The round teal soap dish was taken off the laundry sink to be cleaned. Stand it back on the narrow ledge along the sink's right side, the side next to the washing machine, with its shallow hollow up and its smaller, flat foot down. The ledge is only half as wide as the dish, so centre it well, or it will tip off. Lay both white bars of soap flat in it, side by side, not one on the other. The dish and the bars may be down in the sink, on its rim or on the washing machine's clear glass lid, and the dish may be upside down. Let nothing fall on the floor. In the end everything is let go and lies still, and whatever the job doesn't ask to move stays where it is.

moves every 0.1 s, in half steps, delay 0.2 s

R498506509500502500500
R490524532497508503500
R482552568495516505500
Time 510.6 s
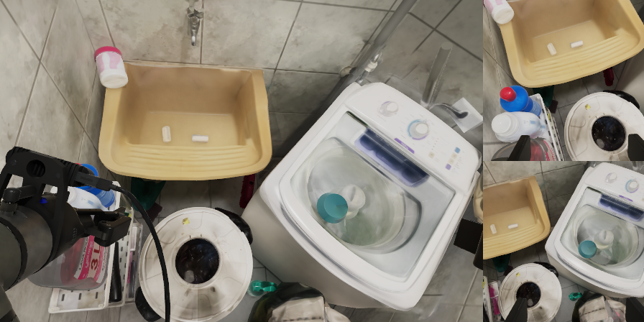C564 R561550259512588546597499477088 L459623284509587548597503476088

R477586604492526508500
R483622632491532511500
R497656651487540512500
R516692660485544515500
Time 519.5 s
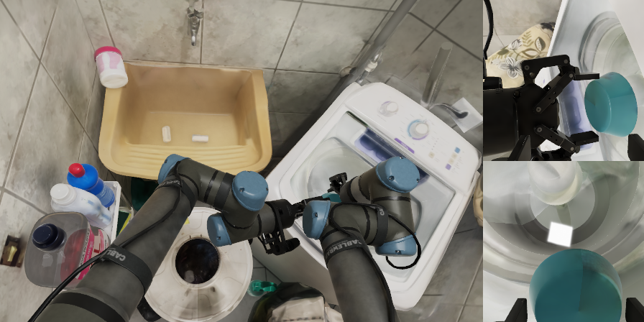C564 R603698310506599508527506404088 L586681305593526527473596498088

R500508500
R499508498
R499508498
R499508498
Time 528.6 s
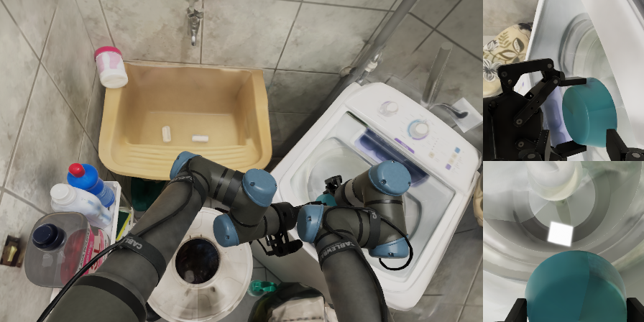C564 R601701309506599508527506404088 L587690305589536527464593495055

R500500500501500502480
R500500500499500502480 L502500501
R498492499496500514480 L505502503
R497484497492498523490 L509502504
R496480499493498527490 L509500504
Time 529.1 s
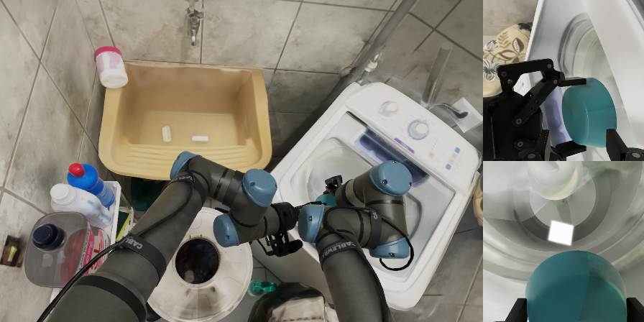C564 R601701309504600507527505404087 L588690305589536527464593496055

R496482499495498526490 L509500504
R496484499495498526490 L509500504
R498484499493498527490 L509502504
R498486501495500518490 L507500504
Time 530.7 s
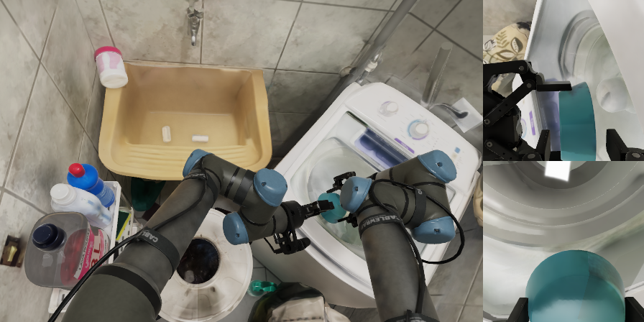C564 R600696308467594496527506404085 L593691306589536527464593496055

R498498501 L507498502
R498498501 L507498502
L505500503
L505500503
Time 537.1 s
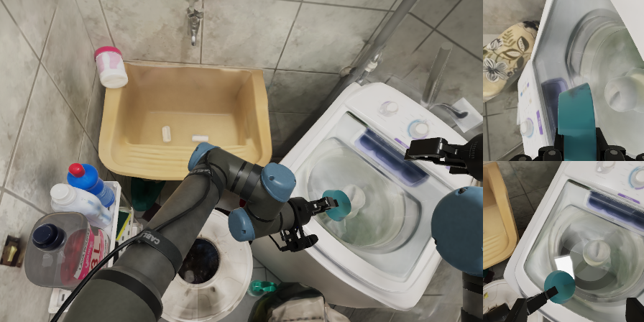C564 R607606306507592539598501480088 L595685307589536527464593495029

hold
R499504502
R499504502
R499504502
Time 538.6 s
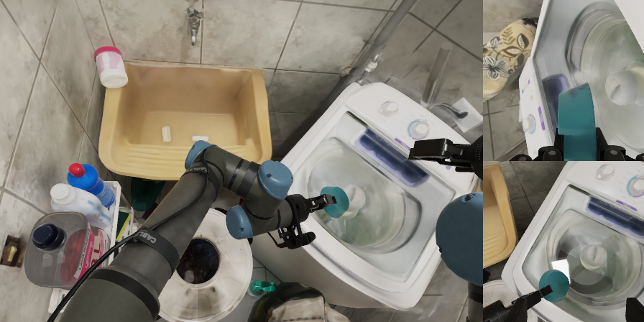C564 R607606306508591540598500480088 L591683313588535531463593503029

L366442644563488516490
L351438642566488521490
L345436635567486523490
L349440620561486524490
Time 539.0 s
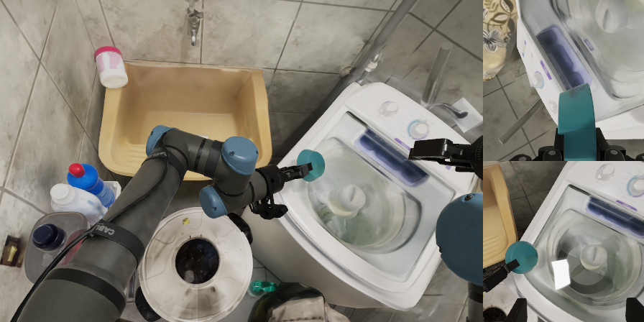C564 R607606306508591540598500480088 L572675335584529546455584529029

L363448597552486523490
L391460570539490520490
L429474543525492514490
L468490517510496506490
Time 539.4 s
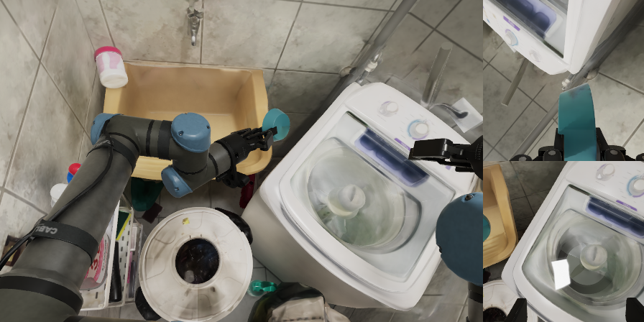C564 R607606306508591540598500480088 L543663357575519564439559554029

L493498504
hold
hold
hold
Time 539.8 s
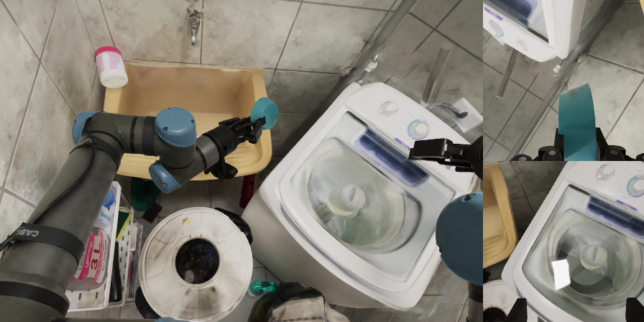C564 R607606306508591540598500480088 L539662360573518566437555555028

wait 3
L500504500501502502490
L501504504503502503490
L503504512508504508490
L504506520515504510490
L505508526521508515490
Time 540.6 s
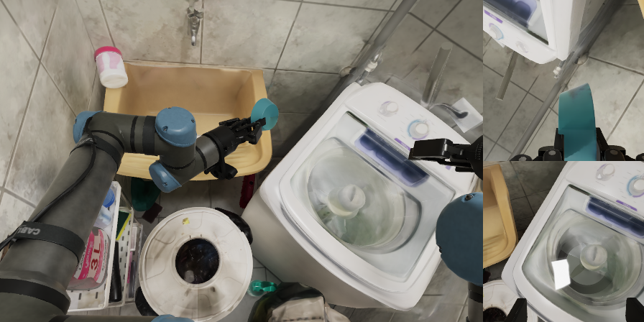C564 R607606306508591540598500480088 L539663360574518565437553557028

L506512529524508518490
L508514537529510521490
L508520542532510524490
L510522543536514525490
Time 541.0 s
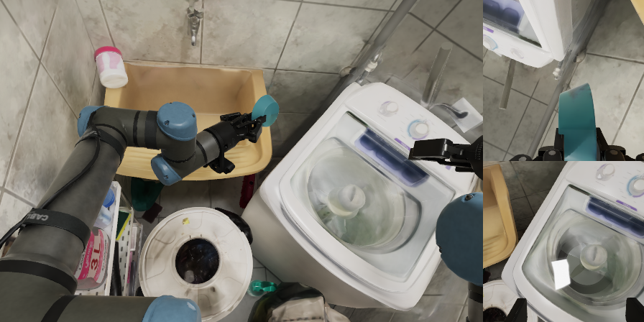C564 R607606306508591540598500480088 L540665365575517564435537566028

L511524545539514528490
L509528547544514529490
L510530551546514531490
L512536551549514532490
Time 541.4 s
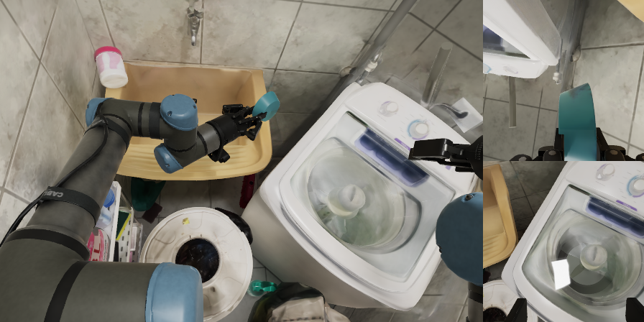C564 R607606306508591540598500480088 L543669373577515561437508577028

L510538551550514531490
L510542549553514533490
L512544549553514533490
L511548547555514532490
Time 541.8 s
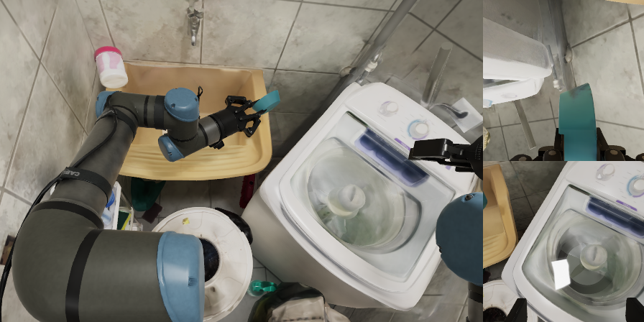C564 R607606306508591540598500480088 L545677382580512559446472579028

L511550545554514530490
L511552540554516530490
L509552539554514530490
L508554535554512530490
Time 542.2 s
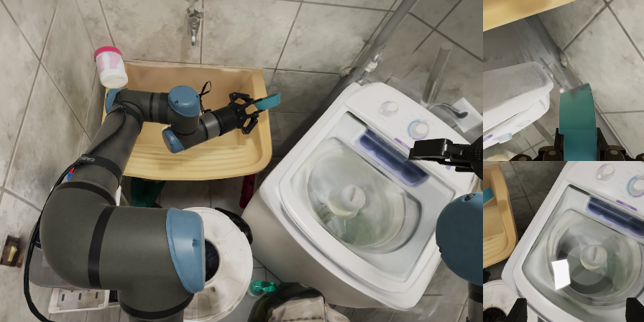C564 R607606306508591540598500480088 L547686390583509555462437568028

L507554533553512527490
L509552531553512525490
L508552527550512523490
L507550523548510522490
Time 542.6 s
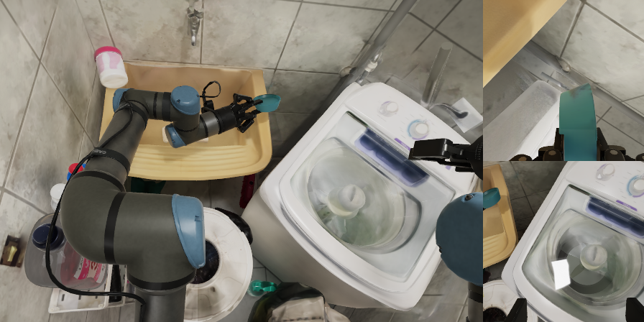C564 R607606306508591540598500480088 L549696396586506550481412544028

L505548519543508521490
L505544517540508518490
L504540513538508516490
L503536512533508514490
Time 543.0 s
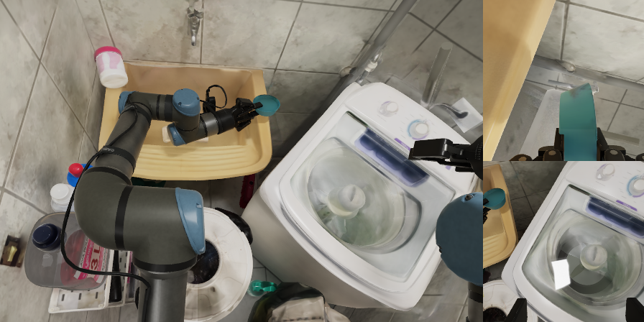C564 R607606306508591540598500480088 L550705400588504547495402518028

L503530510529506513490
L502526508522504511490
L501518504516502506490
L501510502509502504490
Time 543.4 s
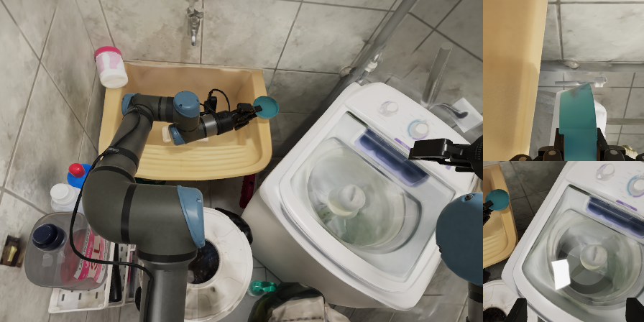C564 R607606306508591540598500480088 L551711401590503543503400500028

L499504502
hold
hold
hold
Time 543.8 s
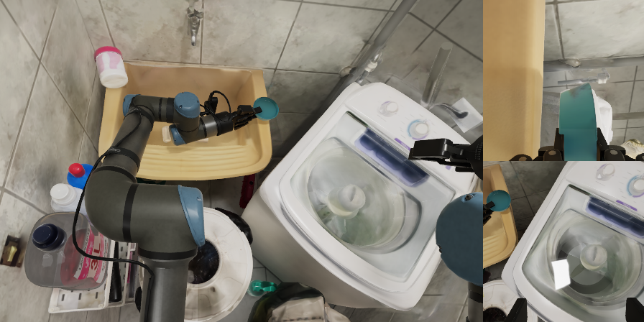C564 R607606306508591540598500480088 L551712402590503543505400496028

hold
L500506500
L500510500
L500514500
L502514499
L502512499
L500510500
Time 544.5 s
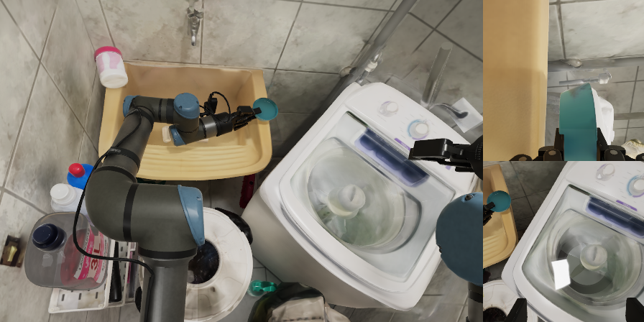C564 R607606306508591540598500480088 L551714402590503543505400496028

L500510500
L502510499
L502508499
L502506499
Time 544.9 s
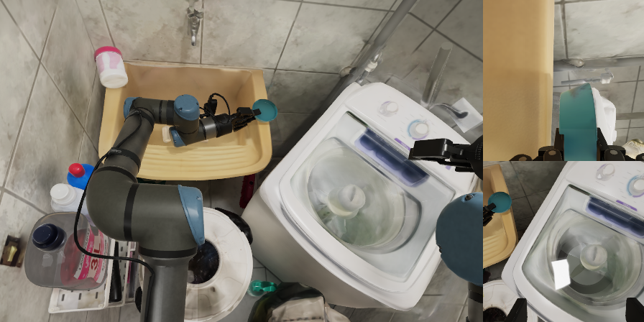C564 R607606306508591540598500480088 L551716402590503543505400496028

L502506499
L502508499
L502508499
L502506499
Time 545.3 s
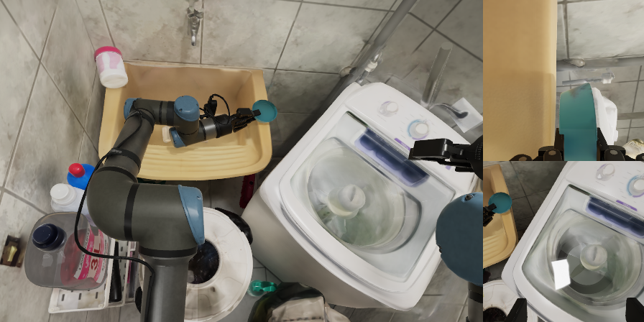C564 R607606306508591540598500480088 L551717402590503543505400496028

L502506499
L502506499
L502506499
L500506500
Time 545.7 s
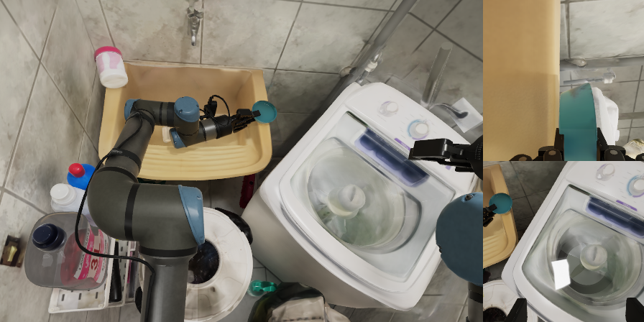C564 R607606306508591540598500480088 L551718402590503543505400496028

L500506500
L500508500
L502508499
L502508499
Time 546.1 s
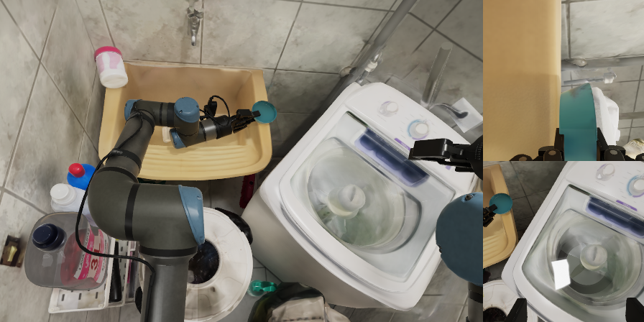C564 R607606306508591540598500480088 L551718402590502543505400495028

L502508499
L502508499
L501508498
L500500500
L500500500
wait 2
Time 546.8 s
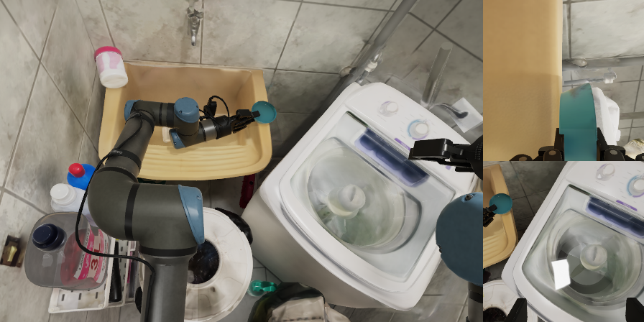C564 R607606306508591540598500480088 L551718402590502543505400495028

hold
hold
L500498500502500499529
L500498500502500499529
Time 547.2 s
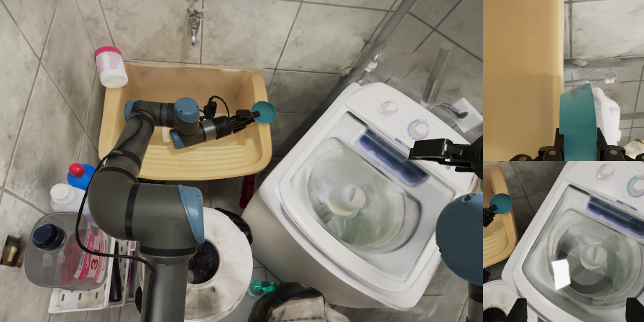C564 R607606306508591540598500480088 L551719402590503543505400496028

L500498500500500500529
L500498500500500500519
L500498500500500500506
hold
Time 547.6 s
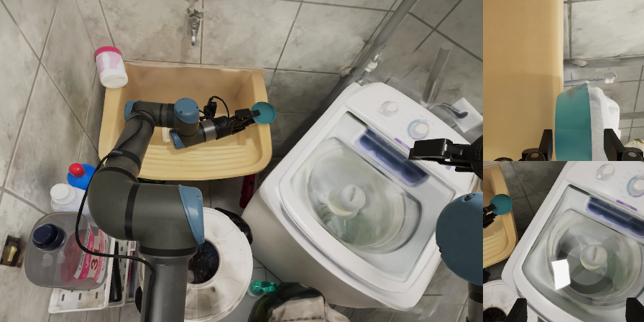C564 R607606306508591540598500480088 L551719402590503543505400496057

hold
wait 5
L492494492
L485490485
L479486479
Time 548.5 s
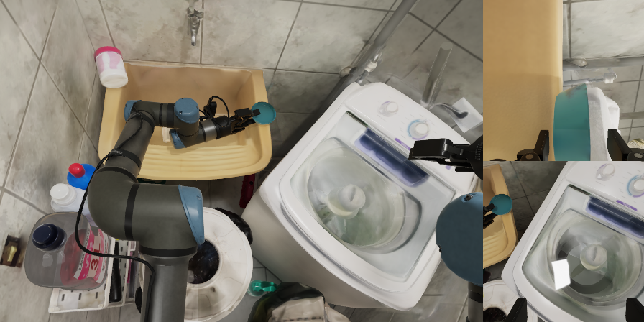C564 R607606306508591540598500480088 L551719401590502543505400495057

L482486480
L482486480
L483488484
L487492489
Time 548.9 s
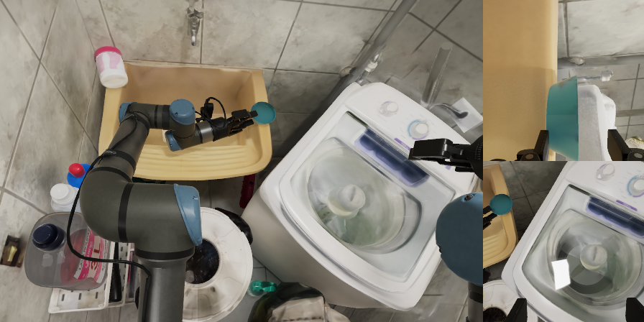C564 R607606306508591540598500480088 L547716398590502543505400496057

L493486490
L498478486
L499472484
L498472484
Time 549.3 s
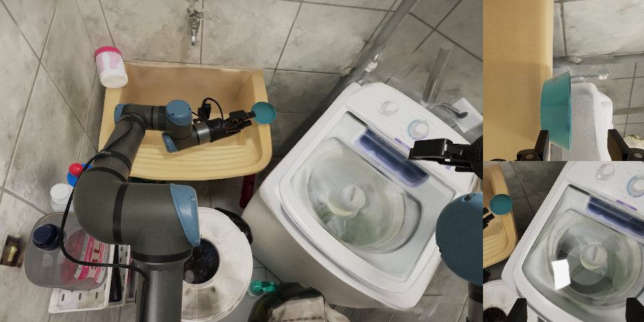C564 R607606306508591540598500480088 L546713395590502543505400496057

L498472484
L497472482
L499482488
L499492496
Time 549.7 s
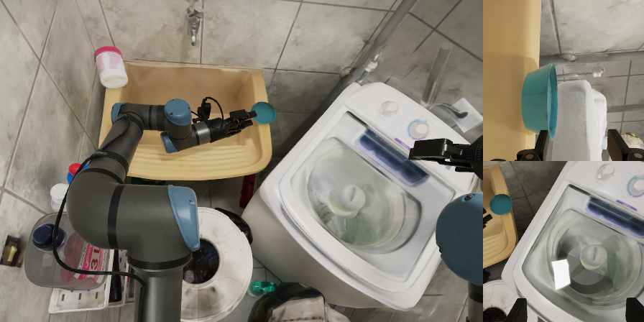C564 R607606306508591540598500480088 L546708392590502543505400496057

hold
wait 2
L507492494504504499500
L526470474514518498500
L551444444528536496500
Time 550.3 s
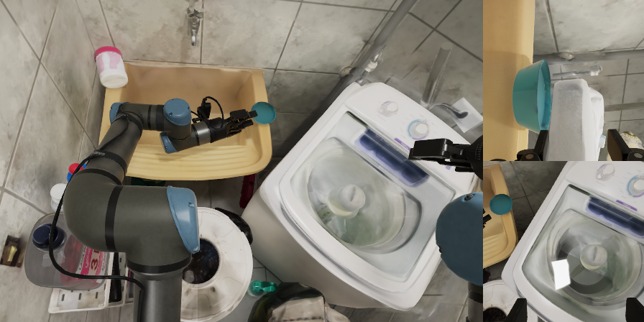C564 R607606306508591540598500480088 L546707391591502542505400495057

L569428414539552499500
L569432391547562503500
L560450381551566511500
L545472386550564517500
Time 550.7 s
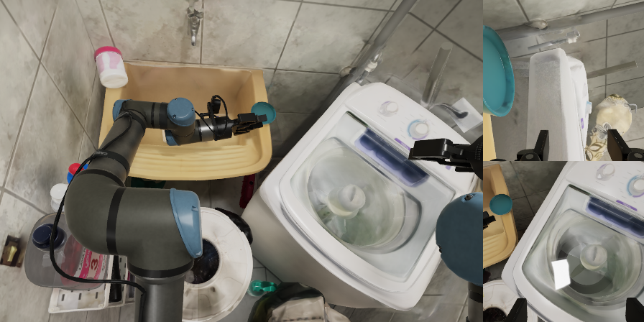C564 R607606306508591540598500480088 L556696378599495515499404473057

L529494404548556522500
L515508429538544523500
L505510459523528516500
L501506481510512507500
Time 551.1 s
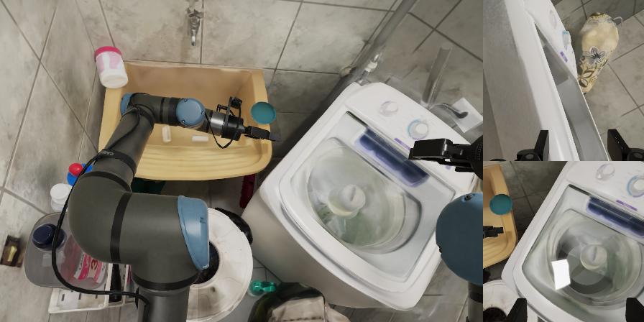C564 R607606306508591540598500480088 L562693360597508479495416446057

L501500496
hold
hold
hold
